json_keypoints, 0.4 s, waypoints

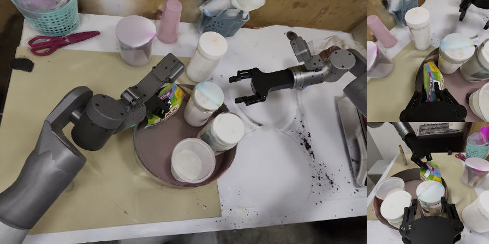R 452 -86 190, -7 94 -34, 100 8 0, 54. L 446 104 152, 53 -54 -65, -74 -67 -4, 17. Camera 161 197 695, 36 -23 -90, -10 -97 21
{"right": {"points": [461.1, -198.2, 231.2, 415.3, -88.6, 190.5, 489.5, -82.9, 190.2]}, "left": {"points": [382.3, 169.3, 230.0, 432.0, 91.6, 151.0, 459.3, 116.2, 152.6]}}

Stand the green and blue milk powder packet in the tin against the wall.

{"right": {"points": [461.0, -197.9, 231.2, 415.6, -88.3, 190.4, 488.7, -82.6, 190.1]}, "left": {"points": [406.6, 167.9, 190.2, 452.1, 91.1, 109.3, 469.6, 102.9, 110.8]}}
